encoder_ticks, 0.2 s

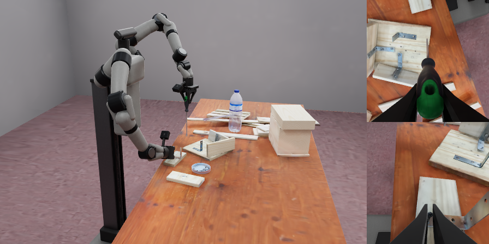R joints -41 48 -98 -80 21 -43 -12, 264 -47 45, 7 92 -38, 99 -3 12, 6. L joints -121 49 -113 -122 35 26 -51, 294 117 283, 0 0 -100, -95 30 0, 24. Camera 923 -1647 847, -33 88 -34, 94 35 0
1578,2591,927,1140,2286,1558,1914,6,666,2603,758,665,2450,2346,1471,24

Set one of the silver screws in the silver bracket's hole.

1585,2589,931,1147,2283,1551,1914,0,666,2603,758,665,2450,2346,1471,13
